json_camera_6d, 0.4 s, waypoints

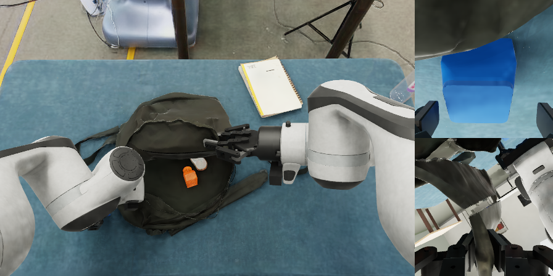R 11 9 663, -95 -2 32, -28 54 -80, 11. L -314 179 780, -51 40 76, 12 91 -41, 85. Camera 852, 0 -39 -92
{"right": {"position": [0.011, 0.009, 0.663], "rotation": [0.153, 0.844, 0.515, -0.279, 0.537, -0.796], "gripper": 0.011}, "left": {"position": [-0.314, 0.179, 0.780], "rotation": [0.850, 0.120, 0.513, 0.116, 0.907, -0.405], "gripper": 0.085}}

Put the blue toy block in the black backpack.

{"right": {"position": [0.011, 0.009, 0.663], "rotation": [0.152, 0.845, 0.513, -0.277, 0.535, -0.798], "gripper": 0.000}, "left": {"position": [-0.320, 0.182, 0.805], "rotation": [0.861, 0.124, 0.494, 0.093, 0.916, -0.391], "gripper": 0.085}}
